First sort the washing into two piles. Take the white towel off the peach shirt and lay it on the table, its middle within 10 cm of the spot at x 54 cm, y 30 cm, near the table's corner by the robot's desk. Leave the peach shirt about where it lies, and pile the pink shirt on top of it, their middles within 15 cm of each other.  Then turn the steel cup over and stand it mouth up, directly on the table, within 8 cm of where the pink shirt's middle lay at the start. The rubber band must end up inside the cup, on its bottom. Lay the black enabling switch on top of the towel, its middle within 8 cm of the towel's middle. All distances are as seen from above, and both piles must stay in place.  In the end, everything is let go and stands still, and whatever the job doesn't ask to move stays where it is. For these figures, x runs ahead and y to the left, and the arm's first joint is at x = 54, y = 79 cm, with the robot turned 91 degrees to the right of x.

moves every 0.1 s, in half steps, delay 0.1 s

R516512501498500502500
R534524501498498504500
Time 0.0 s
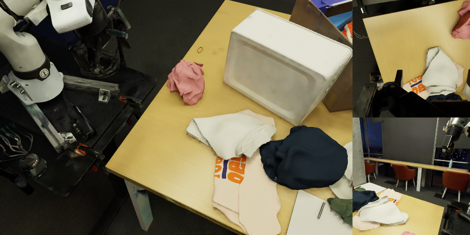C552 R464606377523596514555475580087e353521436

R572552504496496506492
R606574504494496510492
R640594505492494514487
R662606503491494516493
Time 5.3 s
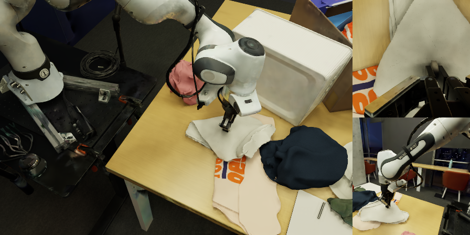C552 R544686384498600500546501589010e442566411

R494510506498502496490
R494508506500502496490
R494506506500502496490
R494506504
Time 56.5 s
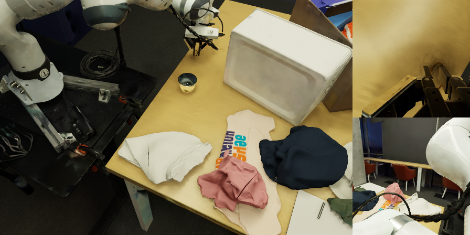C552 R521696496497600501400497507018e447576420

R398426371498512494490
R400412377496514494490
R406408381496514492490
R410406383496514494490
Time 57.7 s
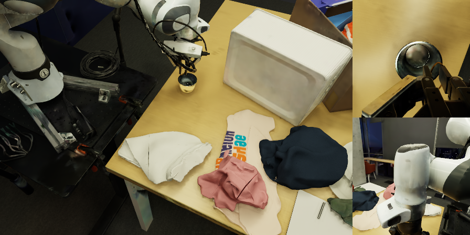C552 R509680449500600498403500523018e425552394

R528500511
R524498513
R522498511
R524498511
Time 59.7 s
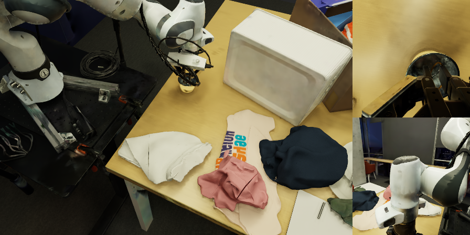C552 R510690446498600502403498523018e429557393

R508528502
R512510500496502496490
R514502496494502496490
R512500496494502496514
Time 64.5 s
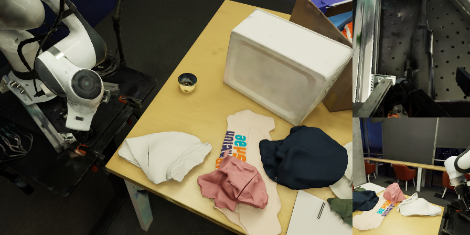C552 R413678397462583542574500567062e385523406

R474500505
R484500505
R486500506
R486500506
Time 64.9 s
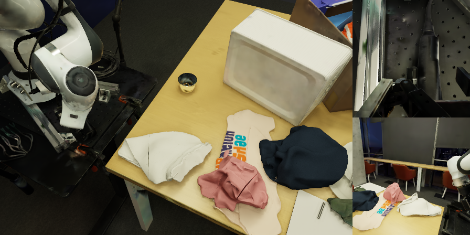C552 R412678397463583541575501566062e385522410

R486500504
R488500502
R494500500
hold
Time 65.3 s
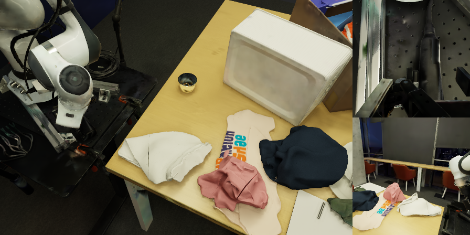C552 R410678398464584541575500566062e385521413

hold
R504500502
R504502502
R504502502
R504502502
R504502502
R504502502
R504502502
R504502502
R504502502
R504500500
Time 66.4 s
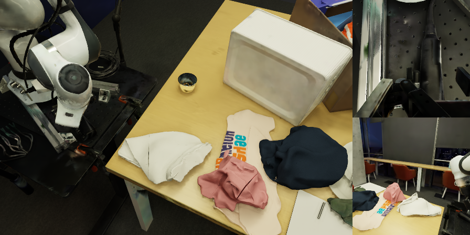C552 R410678398464584540575500566062e385521414

hold
hold
hold
hold
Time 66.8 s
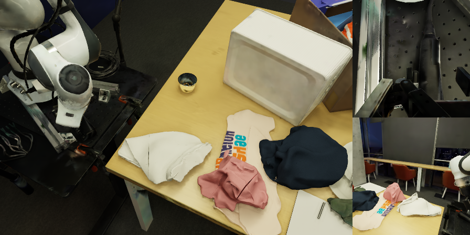C552 R410678398465584541575500566062e385521413

hold
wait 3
R496514506
R494528512
R485550522
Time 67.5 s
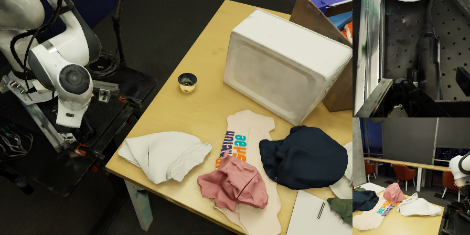C552 R410679398465584541575500566062e385522411

R479570531500504502500
R475580541
R474582549
R480570545
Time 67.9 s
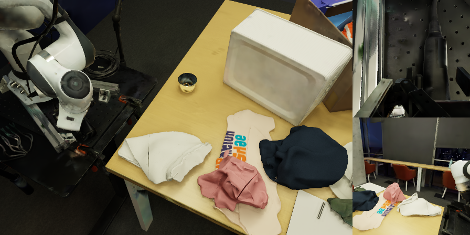C552 R406688401464584540576501566062e383526399

R485556538
R491536526500500500460
R496520514498498500460
R498510506496498500460
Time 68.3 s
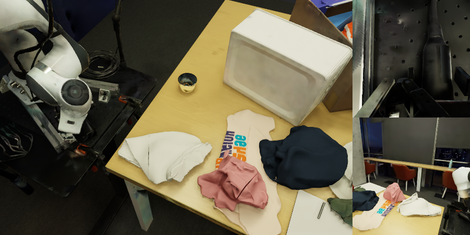C552 R405694406465583544577498564049e383531389

R500506500494498500460
R498504498494498502460
R498504498494498500460
R498504498496498500460
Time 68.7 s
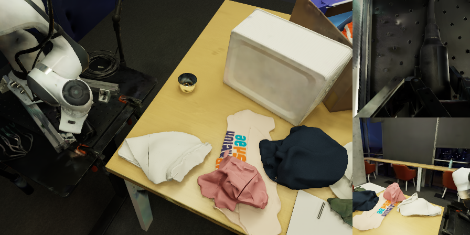C552 R405694406465583543576499565041e383531388

R498504498
R498504498
R498504498
R498504498
R498504498
R498504498
R498504498
R498504498
R498504498
R498504498
R498504498
R498504498
R504486490
R511468484
R523432471
R529400459
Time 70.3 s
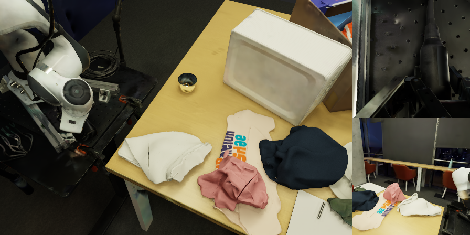C552 R407693406466583544577497563041e383529392

R540378445492496502490
R548370438488494502490
R580386441484496501490
R610404446484496497490
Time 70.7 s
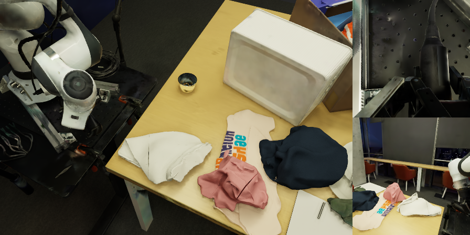C552 R416680401468584544579497562041e384524405

R646426451482500493490
R667440464486504492490
R679454476490510492490
R681466482492510492490
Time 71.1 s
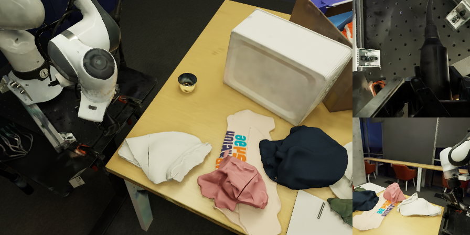C552 R439669392473590533578501562041e388523411

R677486482494508494490
R673502478498508494490
R659528475500508496490
R647550475502508498490
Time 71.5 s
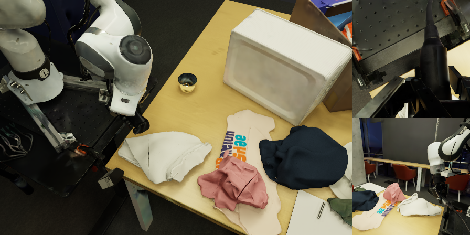C552 R464668388478594528580501560041e392529398

R631572474504506500490
R621584474506504502490
R605586475
R593584477
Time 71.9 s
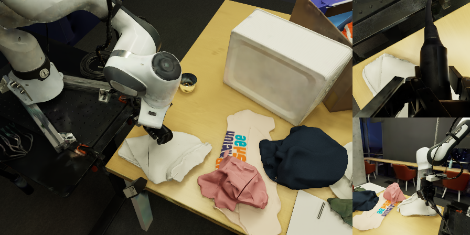C552 R480679385479593529581500558041e401541383

R565568484
R544552489
R528524491
R520502493
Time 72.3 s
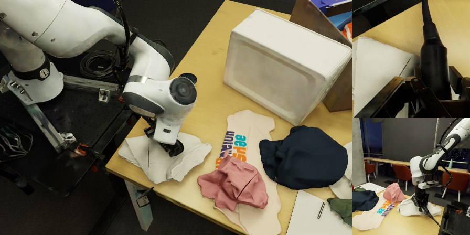C552 R486690384479592532581499558041e408552376

R516494493
R514494494
R512494494
R512494494
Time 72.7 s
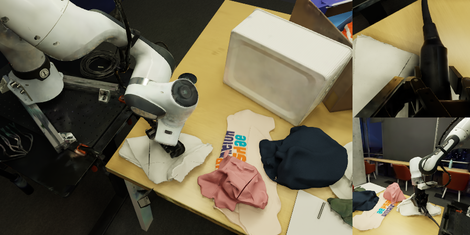C552 R487690383479593532582499558041e409553376

R510494496
R508496496
R504496498
hold
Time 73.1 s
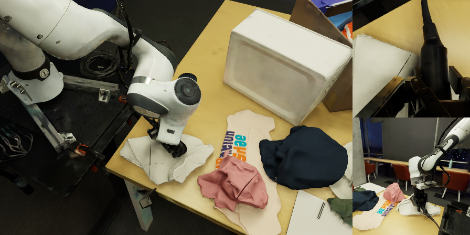C552 R488690383479593530581500558041e410553376

hold
hold
R496498500
R496498500
R496498500
R496498500
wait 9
R498498502500500500521
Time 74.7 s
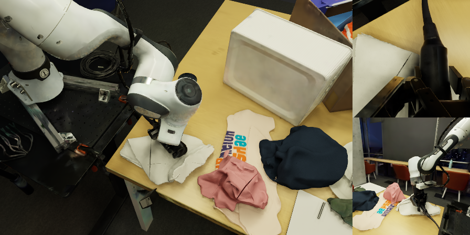C552 R488690383478593530582500558041e410553376

R498498502500500500521
R500498502500500500521
R500498502500500500515
R498500504500500500506
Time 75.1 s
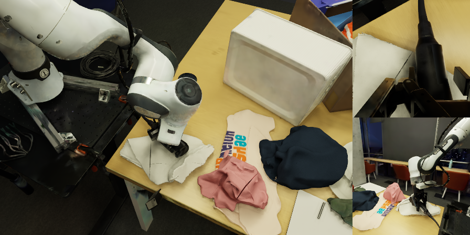C552 R488690382478593530582500558060e410553376

R498500504
R498500504
R498500504
R498500504
R498500504
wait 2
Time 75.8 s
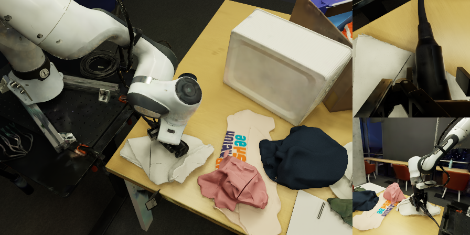C552 R488689383478593530582500558063e410553376

R504484494
R508470490
R513442480
R519418475
R525394469
